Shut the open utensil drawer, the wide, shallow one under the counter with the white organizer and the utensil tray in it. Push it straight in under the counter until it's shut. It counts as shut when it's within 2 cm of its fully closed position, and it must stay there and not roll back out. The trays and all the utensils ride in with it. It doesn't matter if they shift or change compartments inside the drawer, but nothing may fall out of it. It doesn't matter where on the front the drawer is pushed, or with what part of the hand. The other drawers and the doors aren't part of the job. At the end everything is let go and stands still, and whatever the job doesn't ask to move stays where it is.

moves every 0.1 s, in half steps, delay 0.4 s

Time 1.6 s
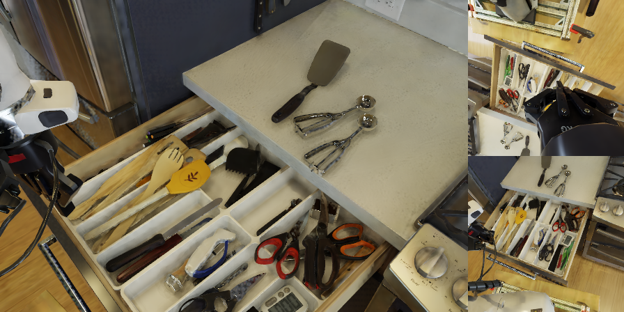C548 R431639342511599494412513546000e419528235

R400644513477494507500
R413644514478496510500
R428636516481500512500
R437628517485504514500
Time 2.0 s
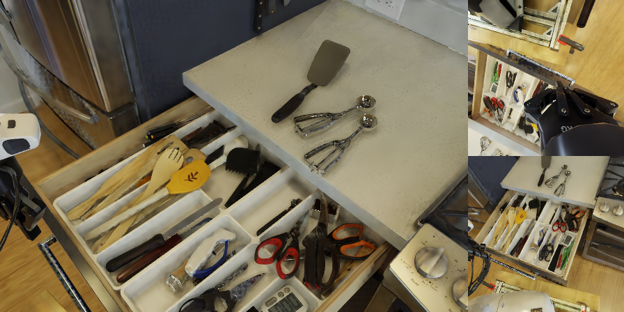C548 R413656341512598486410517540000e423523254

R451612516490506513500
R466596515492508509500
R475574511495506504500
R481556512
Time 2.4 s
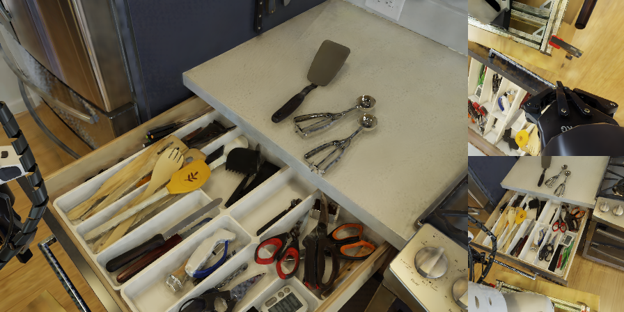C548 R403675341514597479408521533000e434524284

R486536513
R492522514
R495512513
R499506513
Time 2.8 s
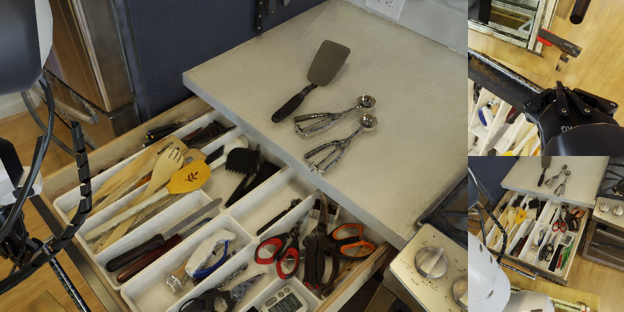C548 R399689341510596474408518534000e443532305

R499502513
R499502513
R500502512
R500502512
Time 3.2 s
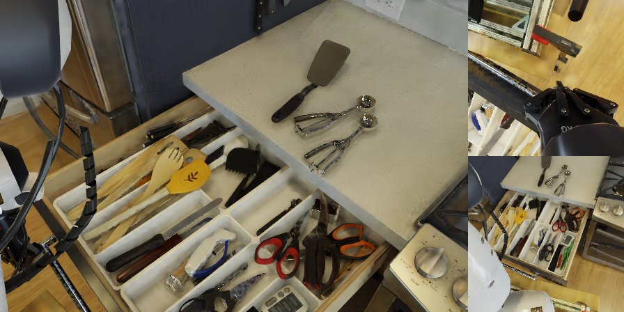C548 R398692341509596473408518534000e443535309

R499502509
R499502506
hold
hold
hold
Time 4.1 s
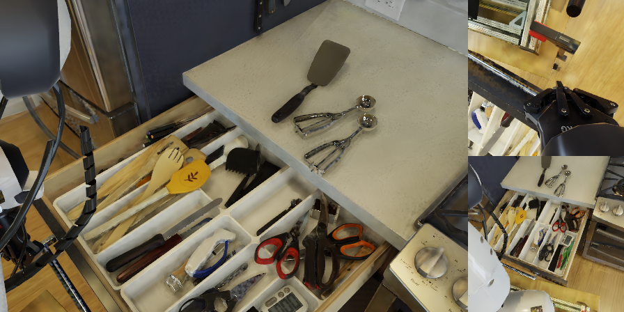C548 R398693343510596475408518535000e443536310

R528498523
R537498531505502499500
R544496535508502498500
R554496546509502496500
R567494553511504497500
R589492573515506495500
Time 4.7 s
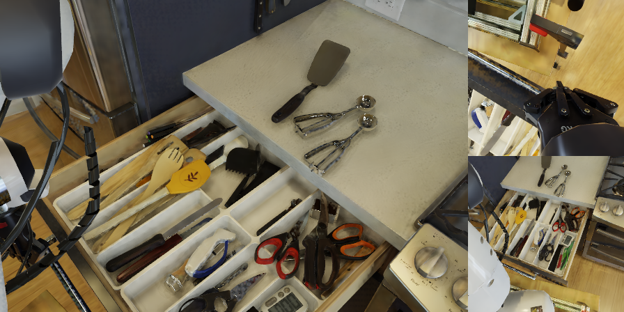C548 R400693345509597476409518536000e443536310

R606492588517506494500
R627490604521508492500
R640488617522510490500
R649486622522510490500
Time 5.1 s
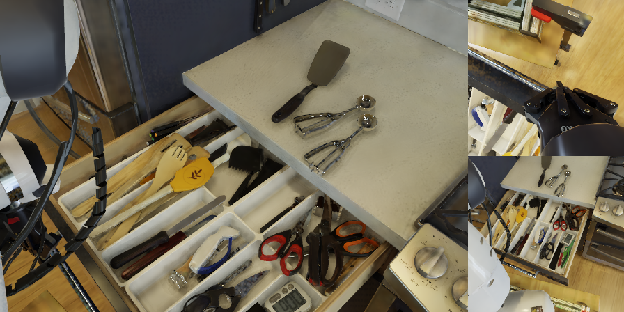C548 R405694350510597479409517538000e445536310

R652486624522510490500
R651488625522510490500
R648492623524510491500
R645494624523512493500
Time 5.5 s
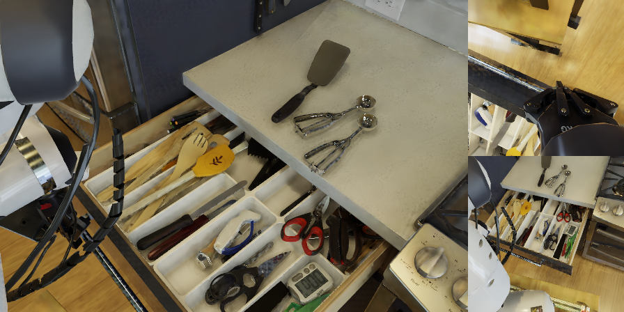C548 R418695362512599488411516543000e447537311

R642494622521512492500
R642496622521512492500
R642496622521512492500
R642496622523512493500
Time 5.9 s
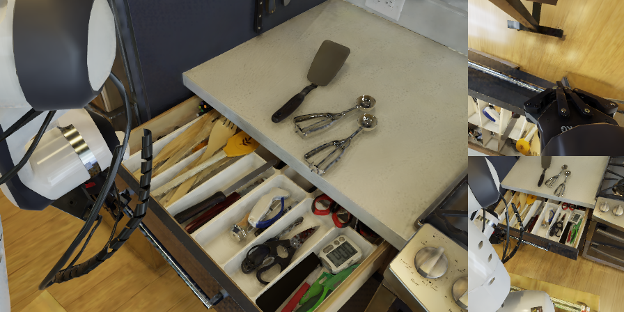C548 R437694379516599498414515549000e451539312

R644496623523510493500
R641496619521510492500
R637496615521510492500
R628496607518510492500
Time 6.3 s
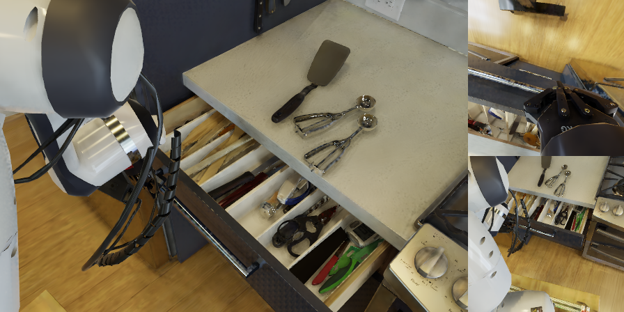C548 R455694395519598508418512555000e455543316

R615498600518508492500
R604498588516508493500
R594496580515506495500
R585496573512504495500
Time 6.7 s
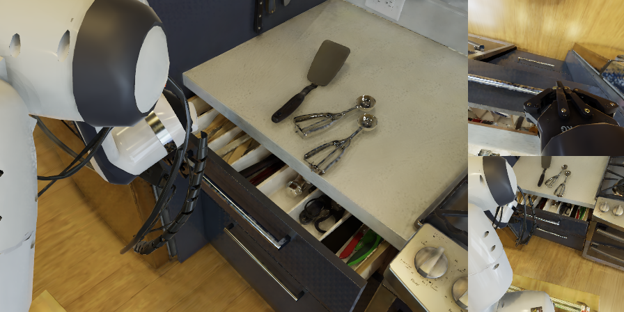C548 R472694410523596516421509560000e459548321

R576494565508504498500
R566494554505502499500
R556496547
R543496534
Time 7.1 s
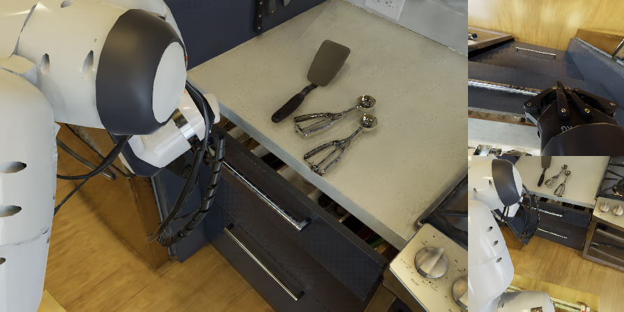C548 R484694420527594521423507564000e462554324

R530496524
R517498515
R508500507
hold
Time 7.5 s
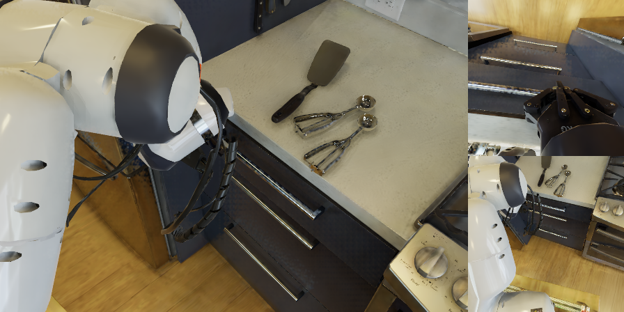C548 R492694427529593525424506565000e464558327

hold
hold
R504500498
R504500498
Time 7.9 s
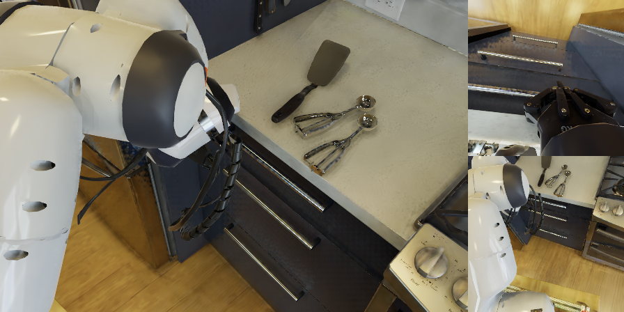C548 R495694430529592526424506565000e466560327

hold
hold
hold
hold
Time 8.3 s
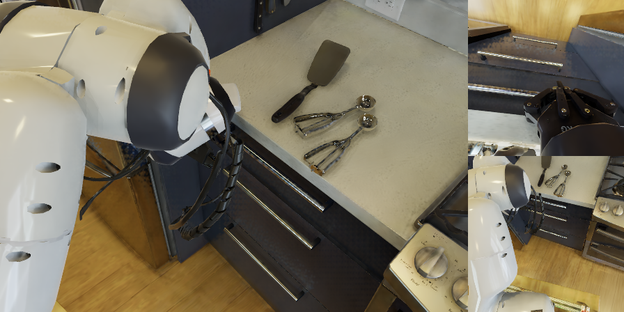C548 R495694430528593525424506565000e466560327

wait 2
R488496488
R477492480
R454480459500500500540
R438466440501500498540
R425446426503500499540
R423426418504502498540
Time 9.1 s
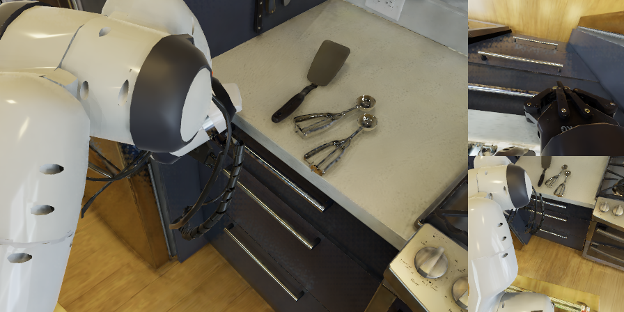C548 R495694429527593524424506565000e467560327

R433422420504502498540
R445422424505502499540
R459436435505502499540
R471448442504502498538
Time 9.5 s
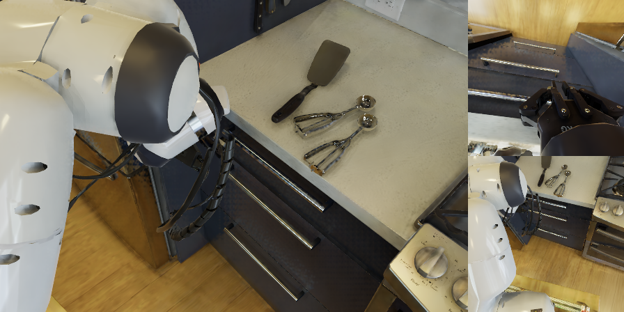C548 R486692425527594523423506564027e463556325

R482464455504502498529
R489472463503502499519
R495480474503502499510
R497484477
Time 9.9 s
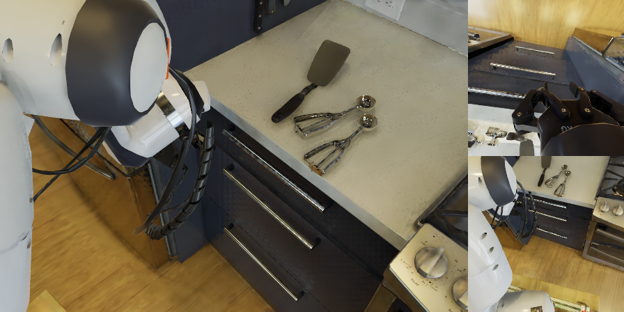C548 R478684418527593523423506564064e458547319

R498486480
R498488483
R498486483
R497486485
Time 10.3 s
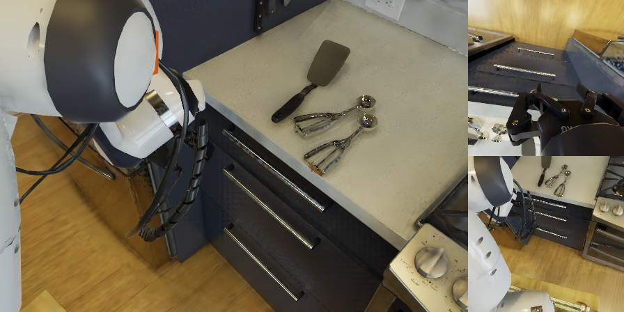C548 R476681415527593523423507564088e457543316

R498486487
R498490492
R498494496
hold
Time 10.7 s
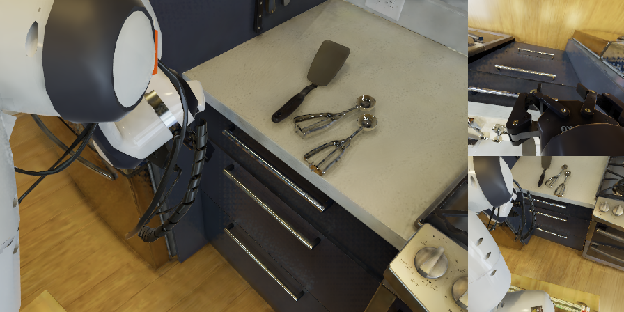C548 R476681414527594523423507564088e457543316

hold
R500504504
R500504504
R500504504
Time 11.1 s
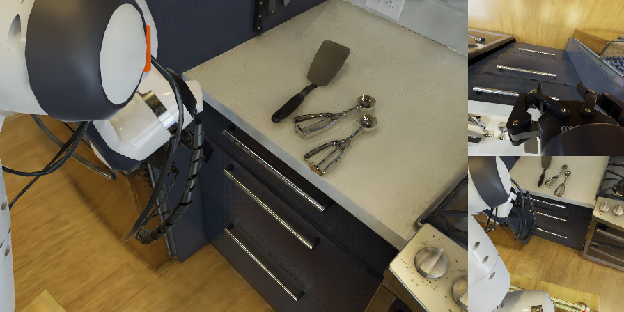C548 R476679413528593524424506565088e456541314

R500504504
R501504503
R501504503
R501504503
R501504503
R501504503
R501502503
R500502504
R501500505
R501500505
R501500505
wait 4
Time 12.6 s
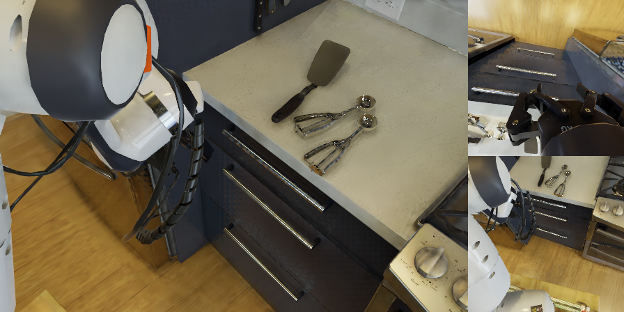C548 R476680413528593524424506564088e456541315

done
